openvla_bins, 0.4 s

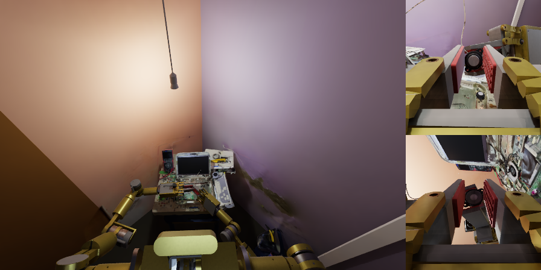R -51 362 1207, -67 -44 60, -22 88 42, 21. L -81 353 1203, 100 -8 1, 5 57 -82, 21. Camera 1237, -1 -70 -71

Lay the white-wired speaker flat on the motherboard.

128 128 128 128 128 128 110 128 128 128 128 128 128 50
